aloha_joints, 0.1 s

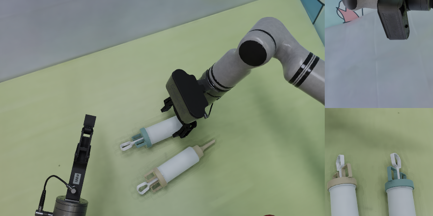R joints 38 106 -106 -68 65 75 -64, 342 -67 60, 1 47 -88, 100 -3 -1, 61. L joints 5 -95 141 84 152 -49 -75, 361 96 265, 78 -60 17, 27 9 -96, 62. Camera 172 42 894, 24 -12 -96, -44 -90 0
[0.091, -1.658, 2.469, 1.458, 2.654, -0.854, -1.312, 1.00, 0.660, 1.844, -1.846, -1.184, 1.132, 1.315, -1.124, 0.99]

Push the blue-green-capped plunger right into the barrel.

[0.093, -1.641, 2.462, 1.480, 2.647, -0.843, -1.318, 1.00, 0.662, 1.784, -1.816, -1.280, 1.163, 1.393, -1.066, 1.00]
